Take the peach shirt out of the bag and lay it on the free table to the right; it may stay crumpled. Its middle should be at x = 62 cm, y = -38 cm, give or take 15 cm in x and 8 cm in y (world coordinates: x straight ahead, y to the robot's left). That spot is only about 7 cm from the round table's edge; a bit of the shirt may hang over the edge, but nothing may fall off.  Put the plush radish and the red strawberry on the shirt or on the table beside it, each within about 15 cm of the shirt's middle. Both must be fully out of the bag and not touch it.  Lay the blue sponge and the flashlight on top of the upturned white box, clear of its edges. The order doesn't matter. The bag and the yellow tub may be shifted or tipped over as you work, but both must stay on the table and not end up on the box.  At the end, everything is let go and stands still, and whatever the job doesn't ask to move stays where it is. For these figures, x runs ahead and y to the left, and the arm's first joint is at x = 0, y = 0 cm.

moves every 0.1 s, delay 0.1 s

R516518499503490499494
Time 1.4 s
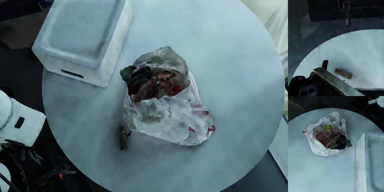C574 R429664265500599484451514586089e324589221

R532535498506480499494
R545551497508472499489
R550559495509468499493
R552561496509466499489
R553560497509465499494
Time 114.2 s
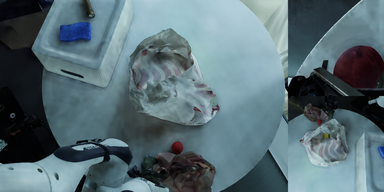C574 R500748240514599510445499584088e415599240

hold
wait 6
R496476498
R492452496
R487430494
R480416493
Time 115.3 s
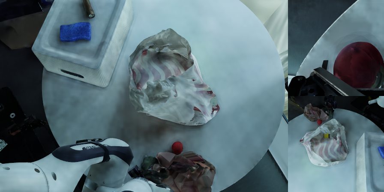C574 R502741239516598511445500583088e411596240

R476434495
R467437504498501503500
R460441512497502504500
R457451522496502506500
R455460530496502507500
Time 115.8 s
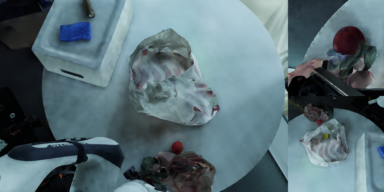C574 R498717241515598510444500583088e394586241

R454469532495502507500
R462480522496502506500
R463485522495502506500
R463487524495503506500
R462486528494503507500
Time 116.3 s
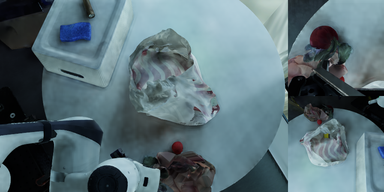C574 R488709253509599508443499582088e382581243

R466488524495502506500
R469487520495502505500
R471489514495502504500
R473490511495503504500
R475492509495503503500
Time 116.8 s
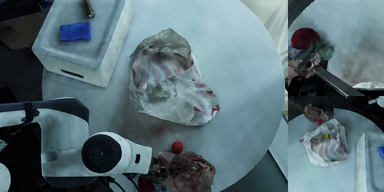C574 R481705264504600505443498582088e377580244

R477493506495503503500
R479494503496502503500
R481494502496502503500
R482494501496502502500
R483494501496503502500
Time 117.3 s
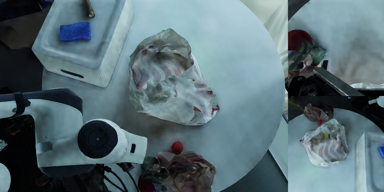C574 R477704268502600504443497582088e375579245

R482494501495503502500
R483495499495503502500
R485496497496502502500
R487497495496502501500
R488497493496502501500
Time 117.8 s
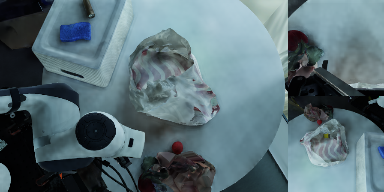C574 R476703270501600504443498582088e374579245

R488497493496502501500
R488497493496502501500
R490497494497502501500
R493498496
R496499498
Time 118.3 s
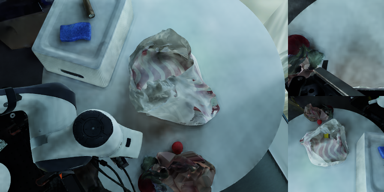C574 R473702269500600500444500583088e372579245

hold
hold
hold
R502501500
R502501500
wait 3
